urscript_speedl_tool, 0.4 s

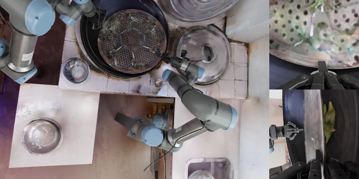R 509 1148 289, -75 47 46, 41 88 -22, 8. L 127 1263 481, 45 88 -16, -33 0 -94, 0. Camera 1551, 28 96 4, 96 -28 0

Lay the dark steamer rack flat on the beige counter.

speedl(in_tool([0.001, -0.006, -0.004, 0.00, 0.01, 0.02]), a=5) # right
rq_move(255) # right
speedl(in_tool([0.000, 0.000, 0.000, 0.00, 0.00, 0.00]), a=5) # left
rq_move(255) # left
